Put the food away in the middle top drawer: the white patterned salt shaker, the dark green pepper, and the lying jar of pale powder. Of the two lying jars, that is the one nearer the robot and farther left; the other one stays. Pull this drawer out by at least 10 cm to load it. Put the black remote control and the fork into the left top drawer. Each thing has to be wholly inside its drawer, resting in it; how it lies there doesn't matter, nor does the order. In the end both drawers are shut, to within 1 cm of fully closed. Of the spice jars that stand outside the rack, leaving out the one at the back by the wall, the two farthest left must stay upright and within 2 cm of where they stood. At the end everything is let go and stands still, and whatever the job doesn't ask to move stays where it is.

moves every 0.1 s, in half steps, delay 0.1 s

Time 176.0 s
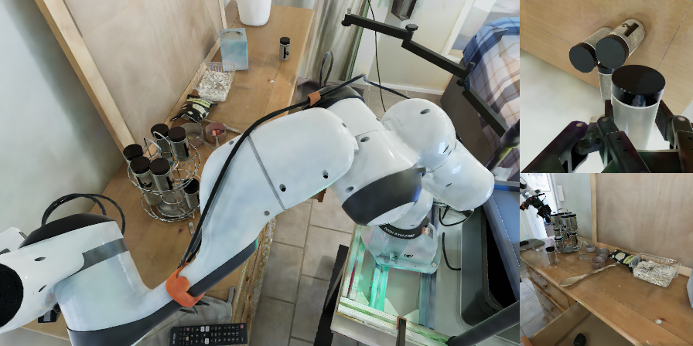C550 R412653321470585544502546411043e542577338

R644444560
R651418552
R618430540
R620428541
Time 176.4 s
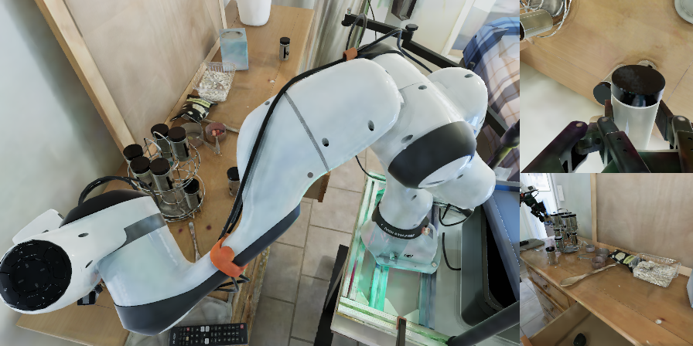C550 R427645325471585545502547412043e553565343

R623428545
R635422551
R645412552
R651408551
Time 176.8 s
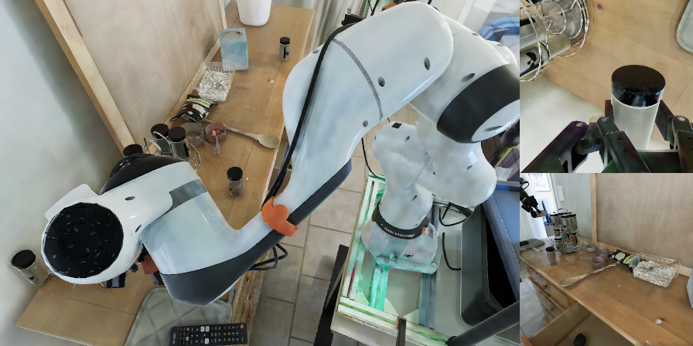C550 R442635329471585545503547412043e566555353

R614432542
R614434542
R616432542
R627424546501500506490
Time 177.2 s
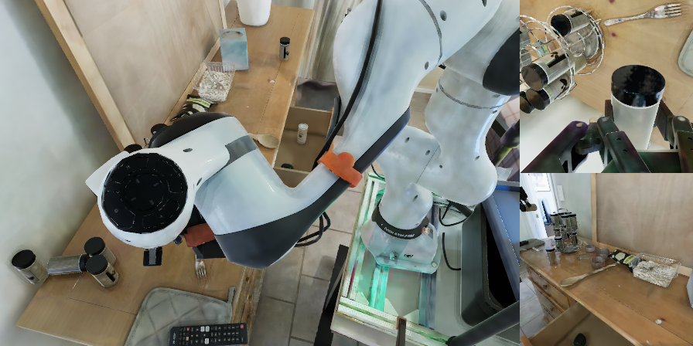C550 R458624333472585544503547412043e579548365

R636412545501498506490
R639408547501498508490
R639408549501498508490
R635410551501498510490
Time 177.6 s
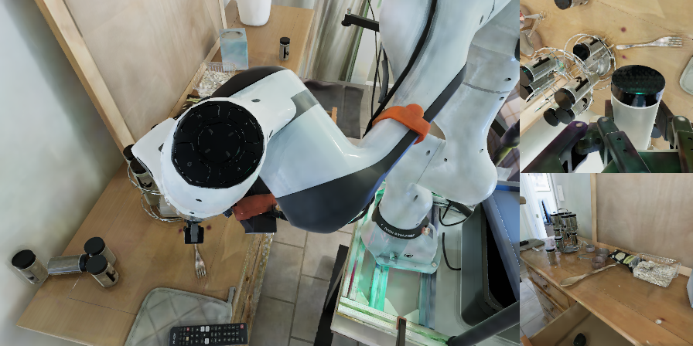C550 R477612336473586544504547412043e591547378

R633412550501498510490
R592440541501498510490
R552466533501500510490
R519490524503500508490
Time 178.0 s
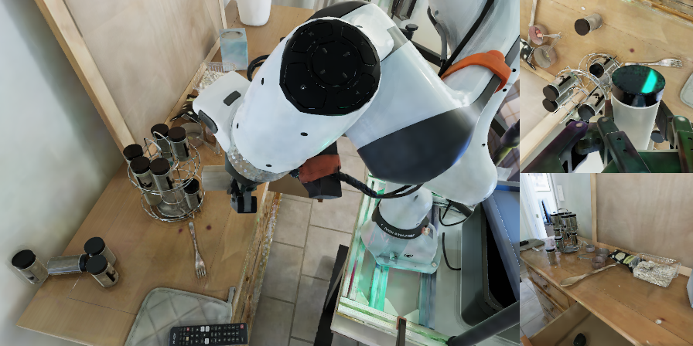C550 R493600340471586543504545411043e601548389

R502504518503502506490
R496504516505502507490
R494500513505502507490
R495498511503500506490
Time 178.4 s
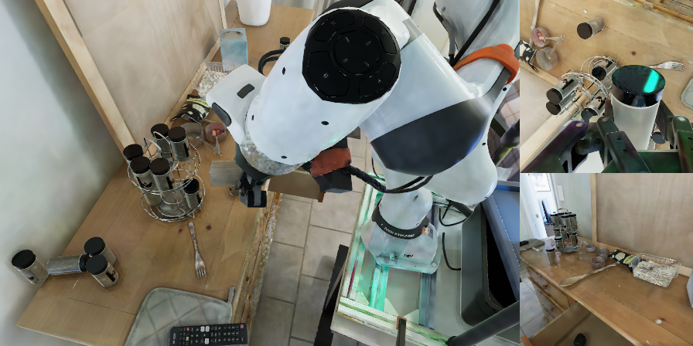C550 R494601342471585544503547412043e603549391

R497496506
R500496504
hold
hold
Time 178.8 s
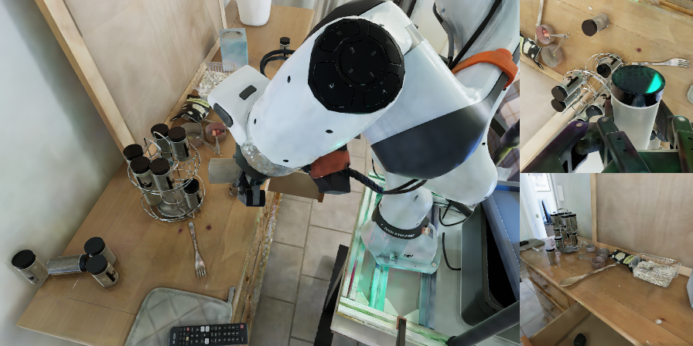C550 R494601343469584545502548412043e603549392

hold
hold
R498502498
R496502498
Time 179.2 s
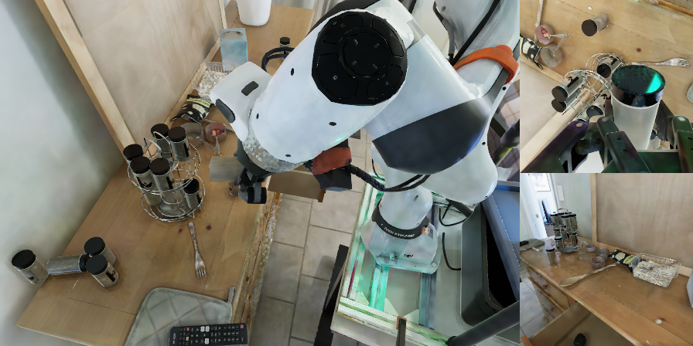C550 R494601343469584544502547412043e603549393

R496502498
R496502498
R496500498
R494504501498502500490e498498496
R488512517496506498490e499498492
R479526542495514495490e502496486
R469542571491524493490e505496478
R462560600487536490490e506494468
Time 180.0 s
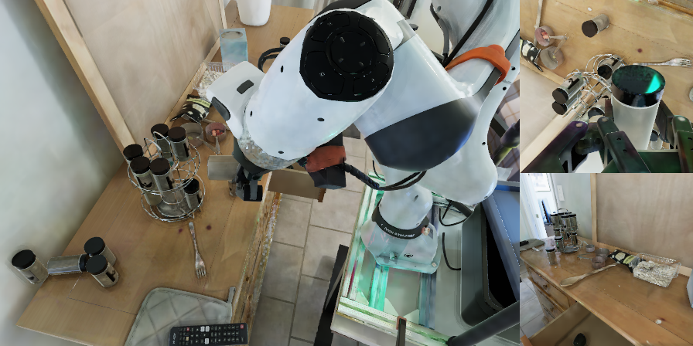C550 R491603348471585544499546411043e604549393

R461576626481544488490e505492462
R464588649476554485490e501490456
R469594672471560486490e498490453
R481598691469566488490e494490453
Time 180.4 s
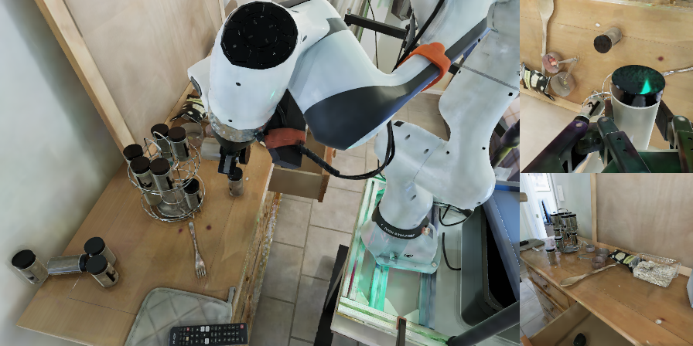C550 R486614370486590542479539410043e605548389

R497600709467572492490e489490454
R515602723464576496490e485492458
R536602732464580502490e480492461
R560598737465584506490e478494467
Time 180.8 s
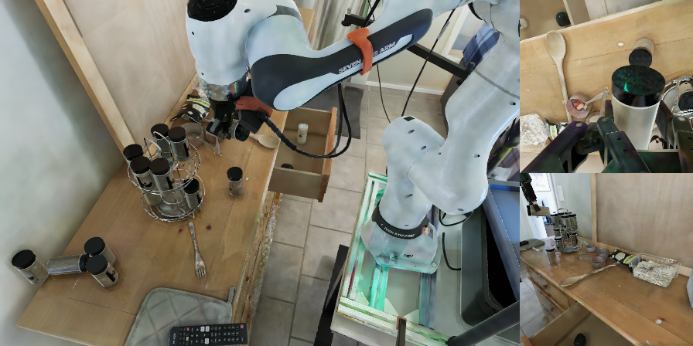C550 R487629405502596529446526420043e605547384

R584594738467586510490e475494475
R605590730470588515490e474496481
R624584721474588517490e473496487
R640580704478586519490e475496493
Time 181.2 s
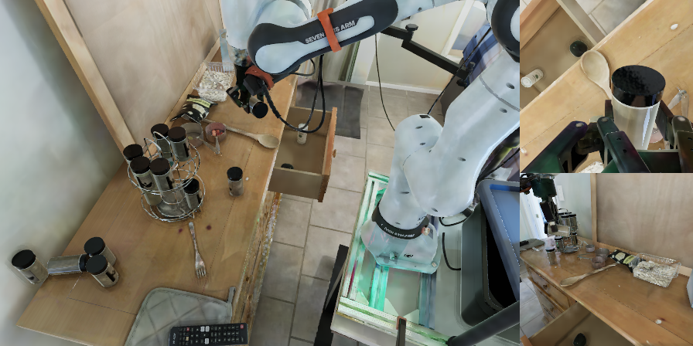C550 R503643443506599514414512450043e603547381

R653572684481582520490e476498497
R658566662486578518490e478498501
R655558638488572517490e479500506
R642548612492564517490e483500508
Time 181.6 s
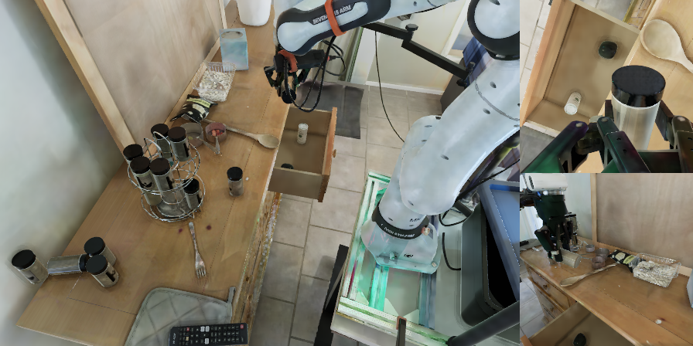C550 R529653471501600505401502488043e601547381

R620540587494554515490e485500508
R595530564497542512490e487500507
R562520540497528510490e489500507
R528512521497516508490e489500507
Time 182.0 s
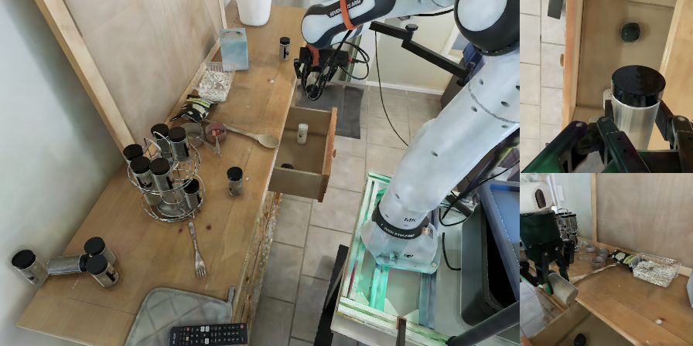C550 R547658482497600505401497513043e601547382

R505506511497508506490
R495502505497506506490
R495502505498504504490
R495502505498504504490
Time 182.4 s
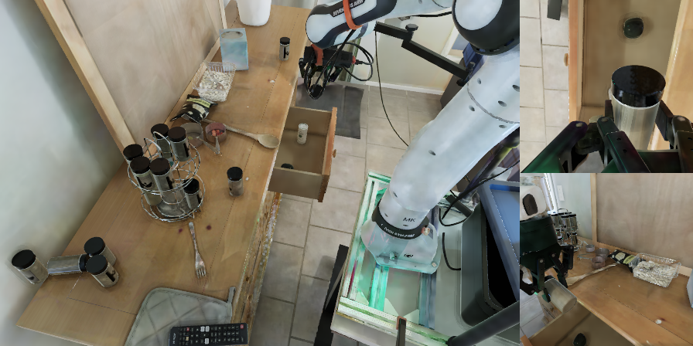C550 R548659483497600505401496514043e600547382

R497502506498504504490
R497500506
R499500506
R499498506
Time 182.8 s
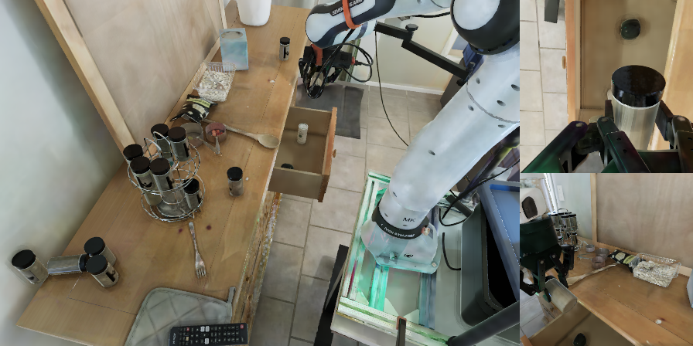C550 R547659483495600504401495516043e600547382

R499496506
R500498504
hold
hold
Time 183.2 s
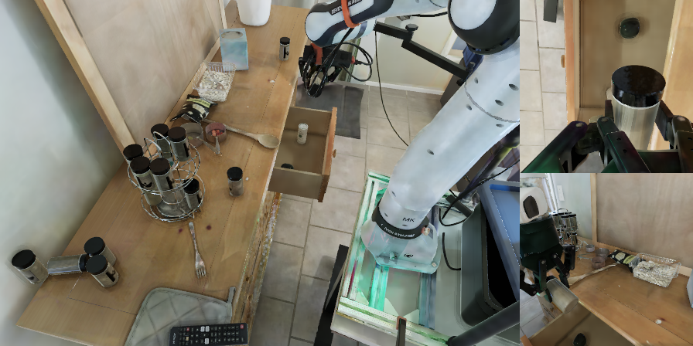C550 R547659484495600504401495516043e599547383

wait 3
R502528502500500502490
R503558508499500506490
R505582513501500508490
R508602515501500508490
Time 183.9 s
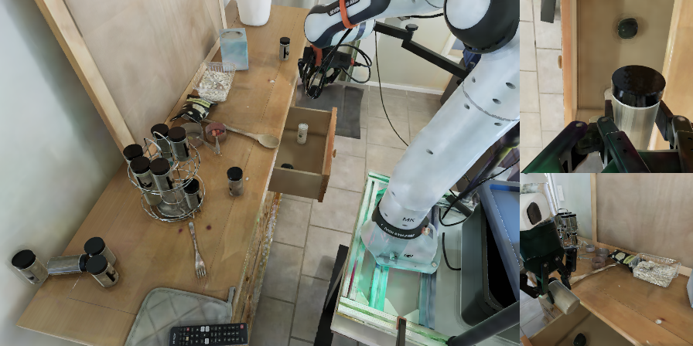C550 R546663484492600503402492516043e596547385

R508608515503500506490
R506604515503500506490
R504602515503500506490
R502600514503500506490
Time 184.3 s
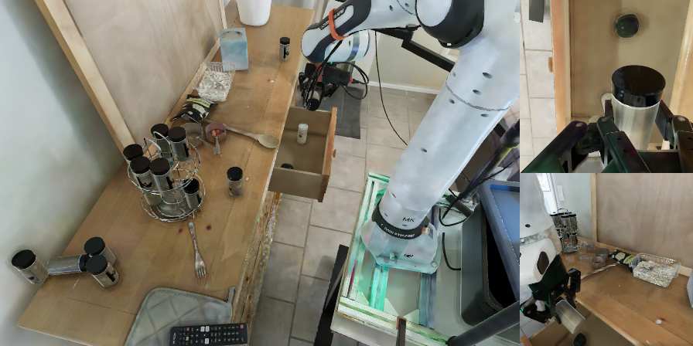C550 R547679487488599504402487516043e588549392

R502596516505500507490
R502598516505498505490
R498600516505498505490
R496594516505498505490
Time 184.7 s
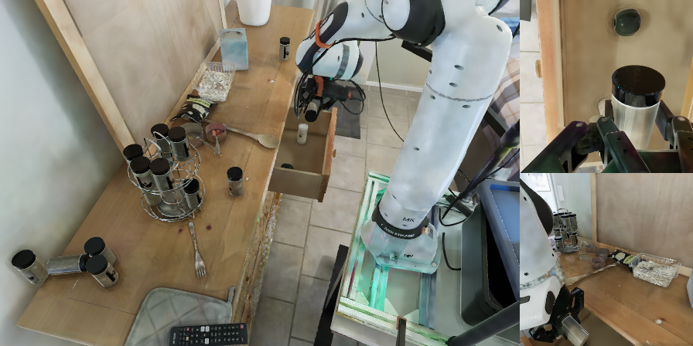C550 R547693488483598505403482516043e578553400

R496594520505498505490
R493594521505500507490
R493586521505500507490
R489588521505500507490
